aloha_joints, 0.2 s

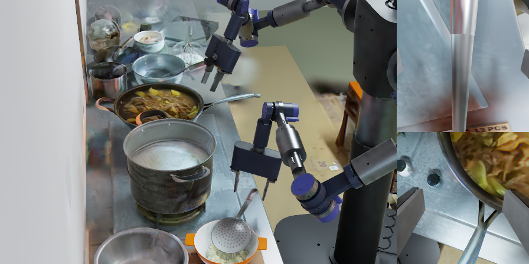R joints 140 -52 -107 -113 52 117 31, 483 -299 278, 40 15 -90, 34 -94 0, 59. L joints 37 83 -13 -89 -45 98 25, 402 91 76, 15 6 -99, -89 44 -11, 90. Camera 806 1764 1453, -11 -83 -55, -99 14 0
[0.643, 1.455, -0.235, -1.559, -0.778, 1.707, 0.441, 1.00, 2.442, -0.912, -1.873, -1.979, 0.911, 2.050, 0.533, 0.65]

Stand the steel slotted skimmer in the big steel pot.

[0.643, 1.455, -0.237, -1.537, -0.793, 1.695, 0.457, 0.55, 2.442, -0.912, -1.873, -1.979, 0.911, 2.050, 0.533, 0.65]
